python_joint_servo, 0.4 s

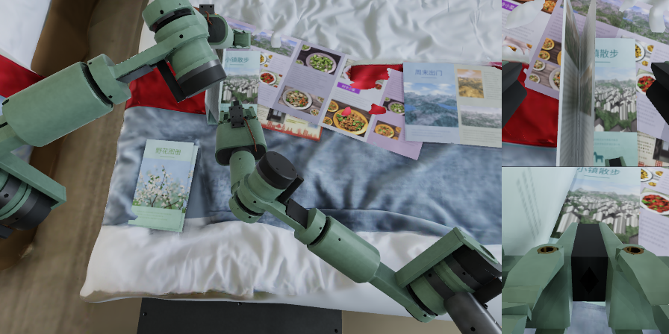R joints 148 -98 -129 -66 -3 69 51, 642 24 61, 80 17 -58, 20 -98 -1, 0. L joints 7 98 -26 -40 -42 77 -63, 740 64 166, 53 2 -85, 3 -100 0, 75. Camera 302 -70 734, 27 7 -96, 7 -100 -6
right.servo_j([2.585, -1.717, -2.250, -1.156, -0.058, 1.208, 0.886])
right.gripper.move(0.000)
left.servo_j([0.114, 1.709, -0.458, -0.700, -0.735, 1.347, -1.100])
left.gripper.move(0.075)

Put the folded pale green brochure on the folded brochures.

right.servo_j([2.585, -1.715, -2.248, -1.151, -0.053, 1.206, 0.883])
left.servo_j([0.192, 1.717, -0.427, -0.674, -0.700, 1.263, -1.118])
